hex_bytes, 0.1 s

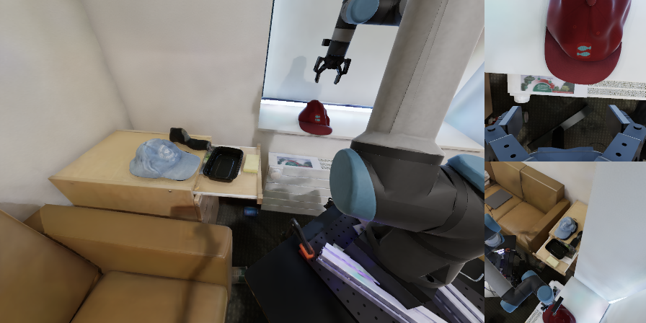R 404 192 841, 0 100 1, 100 0 -4, 81. Camera 500, 3 64 77, 100 -5 0

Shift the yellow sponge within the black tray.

7C96FB8B38008038210C1
